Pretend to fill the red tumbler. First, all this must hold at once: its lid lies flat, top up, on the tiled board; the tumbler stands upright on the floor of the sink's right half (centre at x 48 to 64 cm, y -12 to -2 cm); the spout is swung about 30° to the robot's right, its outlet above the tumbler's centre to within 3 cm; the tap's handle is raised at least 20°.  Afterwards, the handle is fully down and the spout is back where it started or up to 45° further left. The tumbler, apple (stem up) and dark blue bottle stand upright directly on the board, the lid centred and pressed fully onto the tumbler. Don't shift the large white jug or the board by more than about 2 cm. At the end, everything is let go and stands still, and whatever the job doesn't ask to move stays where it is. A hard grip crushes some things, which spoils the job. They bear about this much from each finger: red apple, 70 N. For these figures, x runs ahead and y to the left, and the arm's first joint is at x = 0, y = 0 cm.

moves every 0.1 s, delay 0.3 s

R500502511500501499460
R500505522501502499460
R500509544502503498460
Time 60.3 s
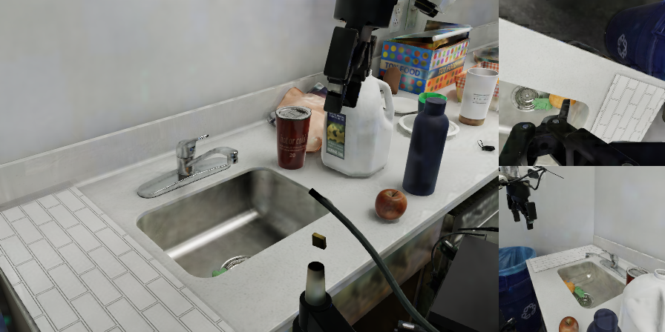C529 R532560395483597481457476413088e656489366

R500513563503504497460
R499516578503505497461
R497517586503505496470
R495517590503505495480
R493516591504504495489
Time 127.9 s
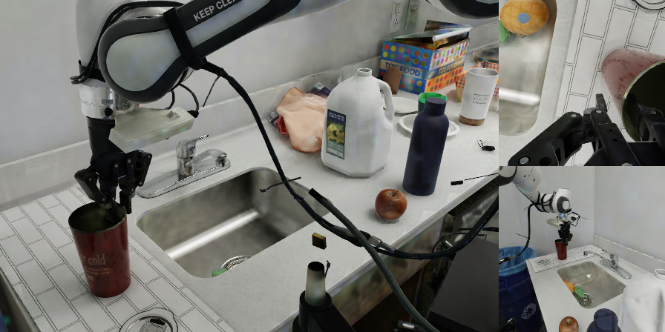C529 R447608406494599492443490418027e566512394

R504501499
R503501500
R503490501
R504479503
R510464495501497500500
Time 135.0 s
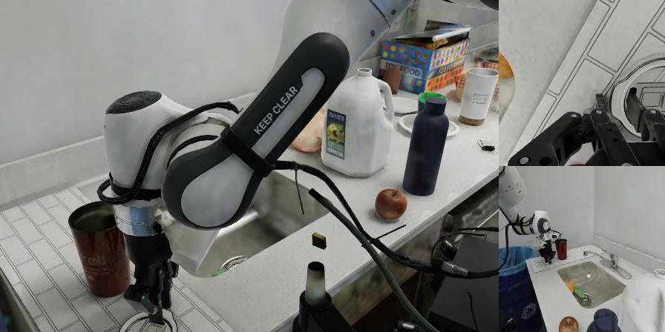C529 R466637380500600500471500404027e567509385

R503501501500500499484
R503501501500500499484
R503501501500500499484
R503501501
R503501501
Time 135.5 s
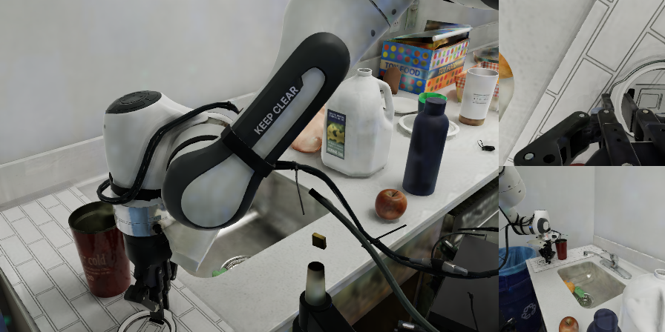C529 R466637380500600500471500404016e568508385

R503501501
R503501501
R503501501
R503501501
R503501501
R503501501
R503490501
R503480501
R502459502
R501438502
R497417503499501500490
R495403504499502501490
R491399507498504501490
R488401509497506501490
R479413520497510501490
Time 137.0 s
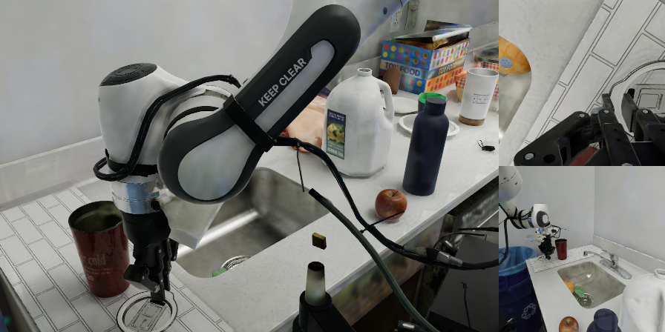C529 R467625382501600502470502405016e572504385

R470424530497514500490
R461449540497516500490
R454470544496517500490
R453491539496515500490
R455503533496513500490
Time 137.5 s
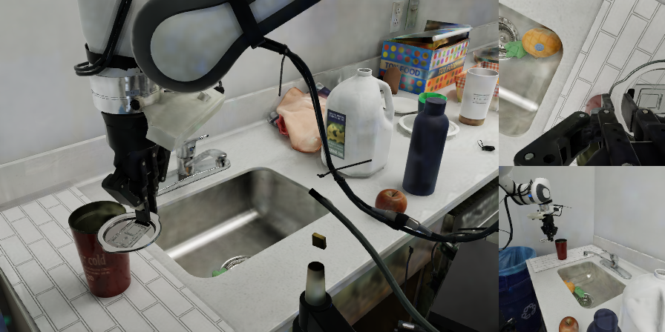C529 R463594390500600503460503408016e579499385

R463509519496509500490
R471508508496506501490
R479501499496503501490
R485493495496502501490
R487488494496501502490
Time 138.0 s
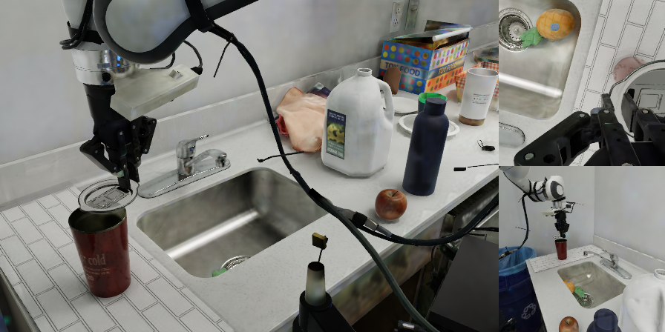C529 R453594406501600504445504417016e570506390

R489486494496501501490
R491486494496500501490
R491487494496500501490
R491489495497500501490
R493492497
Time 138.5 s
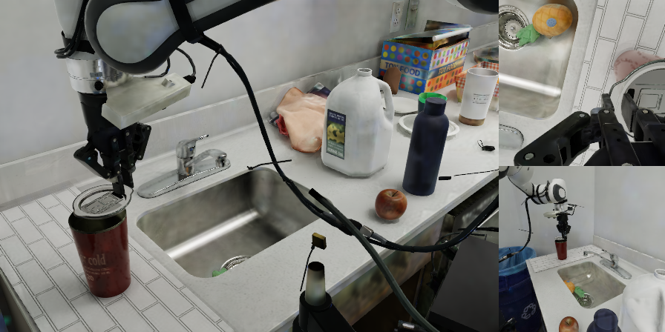C529 R450596407501600503443504418016e567510390

R495496498
R498499499
hold
hold
hold
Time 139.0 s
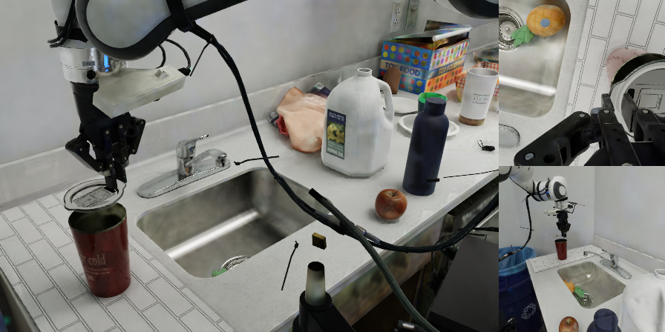C529 R448593406501600501442501418016e566511391

hold
hold
hold
hold
hold
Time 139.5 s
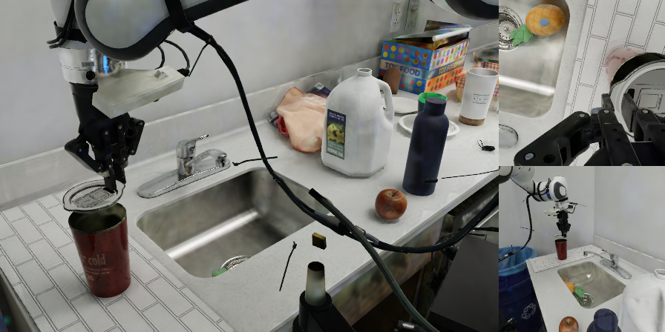C529 R448593406501600500443501418016e566511391

R501504500
R501509500
R501512500
R501515500
R501515500
R500515500
R499514500
R499514500
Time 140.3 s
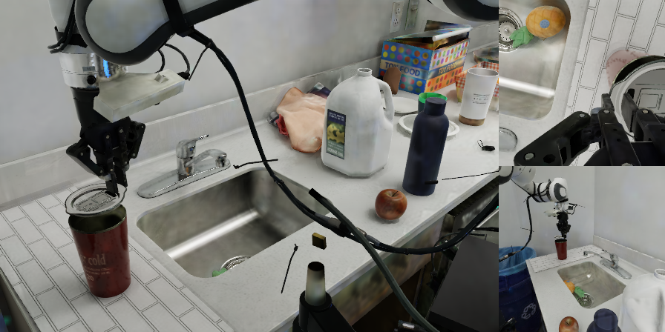C529 R448595406502600500443501418016e566512391

R498511500
R498508500
R498506500
R499505500
R499504500
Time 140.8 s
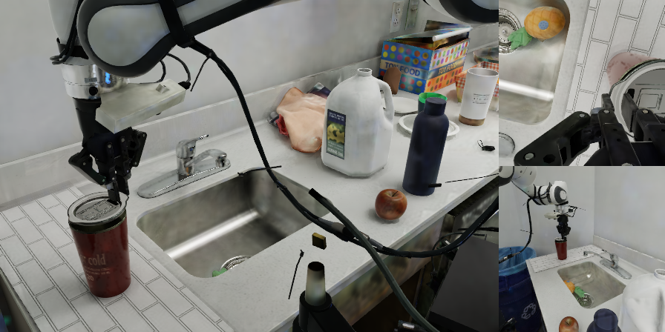C529 R449599406502600500443501418016e565512391

R500504500
R501502500
hold
R501498501
R502497501
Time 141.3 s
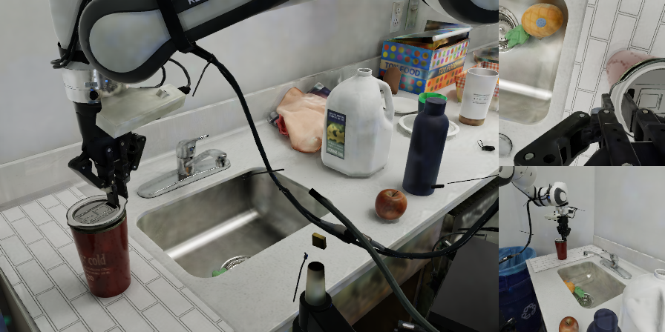C529 R448600406501600500443500418016e565512391

R502497501
R502497501
R502498501
R502499501
hold
hold
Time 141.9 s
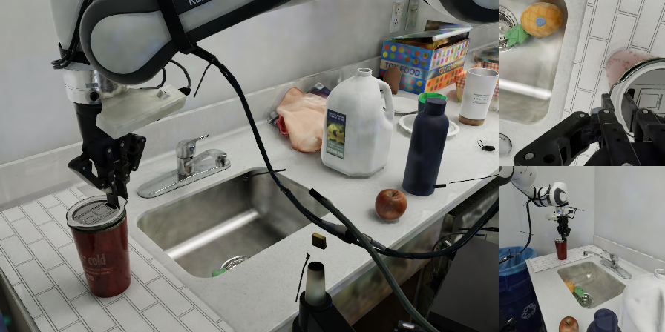C529 R448600406500600500443500418016e565512391

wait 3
R499502500
R499504500
R499506500
R499507500
R498508500
R498508500
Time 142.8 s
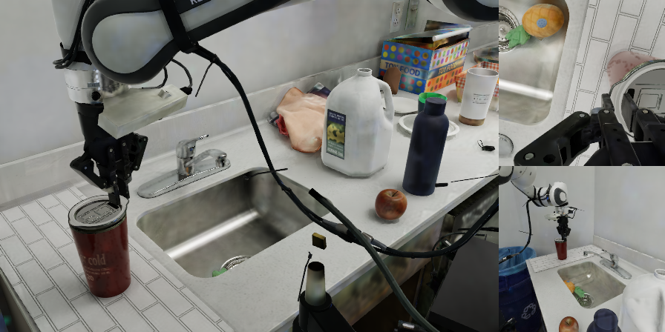C529 R449600406501600500443501418016e566512391

R498508500
R498508500
R499508500
R499508500
R499508500
R499508500
R499507500
R499504500
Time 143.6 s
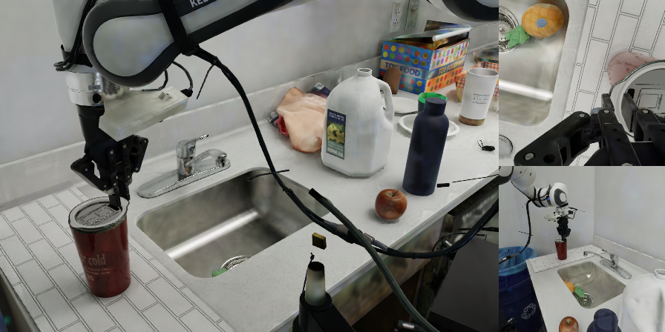C529 R449601406501600500443500418016e565512391

R498502500
R498502500
R498502501
R498502500
R498502500
R498502501
R498502501
R498502500
R498502500
R498502500
R499502500
R499502500
R499502500
R499502500500500500514
R499502500500500500512
R499502500500500500512
